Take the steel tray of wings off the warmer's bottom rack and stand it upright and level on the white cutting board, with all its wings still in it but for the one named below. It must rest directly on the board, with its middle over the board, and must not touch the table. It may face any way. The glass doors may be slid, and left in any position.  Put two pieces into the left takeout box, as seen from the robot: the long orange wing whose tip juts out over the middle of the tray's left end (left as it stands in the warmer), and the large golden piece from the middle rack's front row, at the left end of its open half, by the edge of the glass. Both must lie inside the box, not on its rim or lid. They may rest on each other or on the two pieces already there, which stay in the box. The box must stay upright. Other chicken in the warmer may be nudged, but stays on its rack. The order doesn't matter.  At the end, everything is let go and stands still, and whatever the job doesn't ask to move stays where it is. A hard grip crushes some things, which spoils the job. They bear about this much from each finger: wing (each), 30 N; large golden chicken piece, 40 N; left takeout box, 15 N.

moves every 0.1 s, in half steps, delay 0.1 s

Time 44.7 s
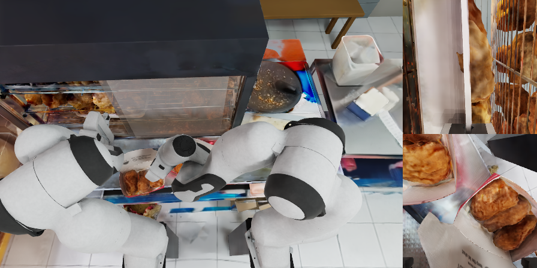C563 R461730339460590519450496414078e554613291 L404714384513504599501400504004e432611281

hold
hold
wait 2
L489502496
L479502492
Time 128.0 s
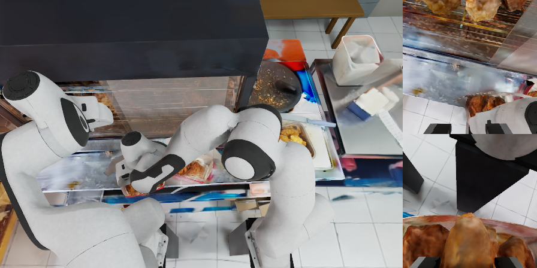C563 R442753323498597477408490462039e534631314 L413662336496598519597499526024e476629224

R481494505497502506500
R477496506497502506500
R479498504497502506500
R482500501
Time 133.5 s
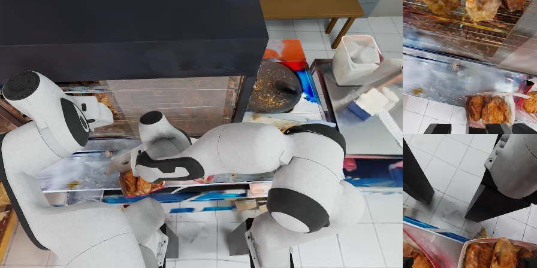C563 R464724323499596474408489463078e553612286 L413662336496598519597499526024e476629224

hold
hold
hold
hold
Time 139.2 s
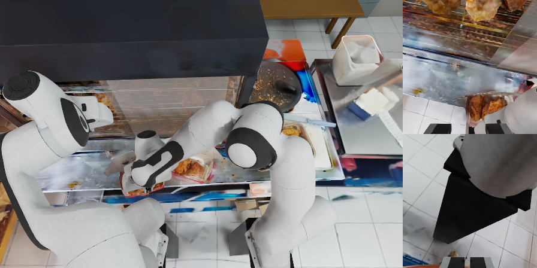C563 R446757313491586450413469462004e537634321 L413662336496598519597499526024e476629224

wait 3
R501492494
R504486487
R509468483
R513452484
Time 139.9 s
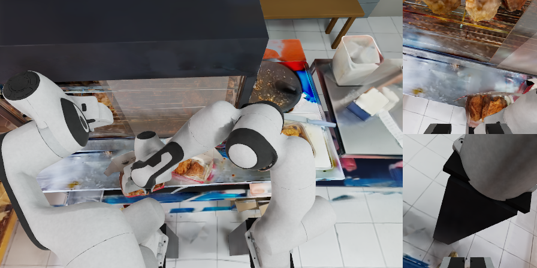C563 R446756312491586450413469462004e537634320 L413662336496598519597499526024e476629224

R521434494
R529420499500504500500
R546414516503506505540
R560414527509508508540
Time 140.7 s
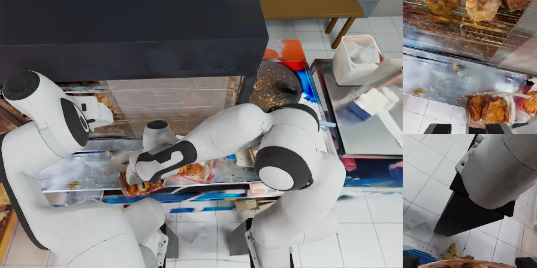C563 R456736316482588457412466466074e550618303 L413662336496598519597499526024e476629224

R601432551528506515500
R589438545526506513500
R568450531523504510500
R551462523517502509500
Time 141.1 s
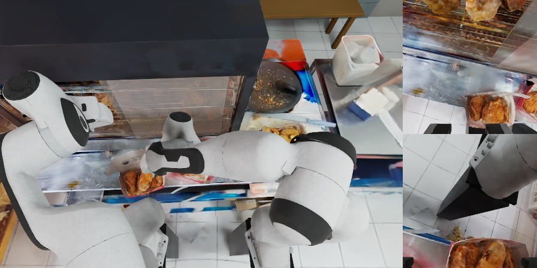C563 R468726324474591468413464467078e554611279 L413662336496598519597499526024e476629224

R532474514511498508500
R517484509505498507500
R507492505501496508500
R502496502499496508500
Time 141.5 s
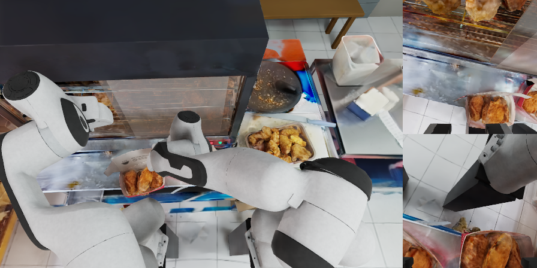C563 R474723326474593475412466466078e555611267 L413662336496598519597499526024e476629223

R500496502496496509500
R498496502496496509500
R497496504499496508500
hold
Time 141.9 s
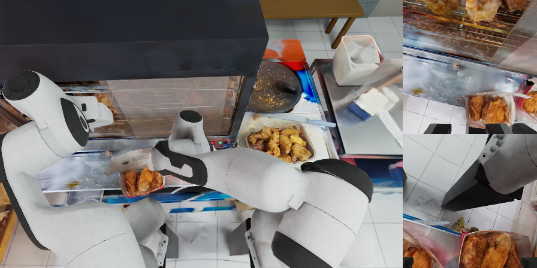C563 R474722326472592474413464466078e555611266 L413662336496598519597499526024e476629223

hold
R497500495
R499500496
hold
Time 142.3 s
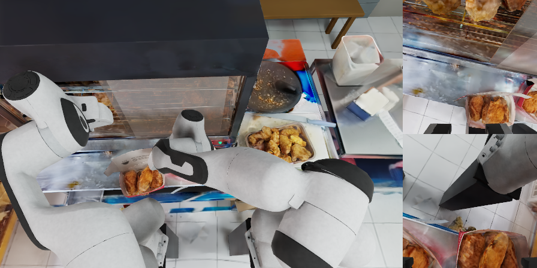C563 R474722326470592473414462465078e555611266 L413662336496598519597499526024e476629223

hold
hold
hold
hold
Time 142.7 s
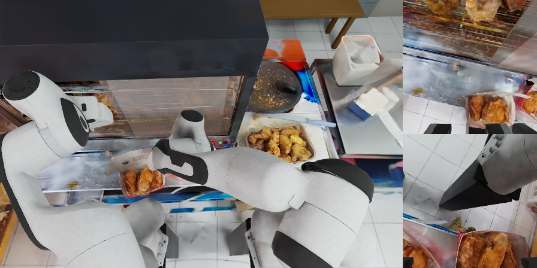C563 R474722326470592473414462465078e555611266 L413662336496598519597499526024e476629223

hold
hold
hold
hold
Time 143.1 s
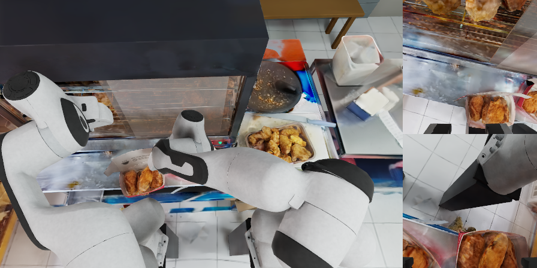C563 R474722326470592473414462465078e555611266 L413662336496598519597499526024e476629223

hold
hold
hold
hold
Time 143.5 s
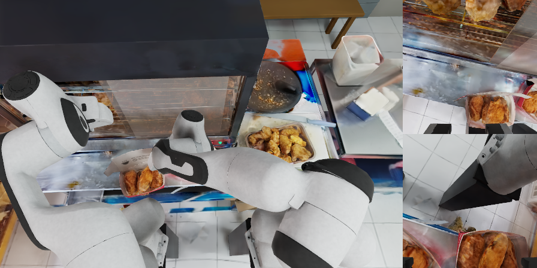C563 R474722326470592473414462465078e555611266 L413662336496598519597499526024e476629223

hold
hold
hold
hold
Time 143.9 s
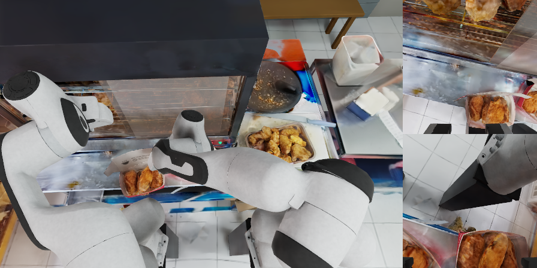C563 R474722326470592473414462465078e555611266 L413662336496598519597499526024e476629223

done
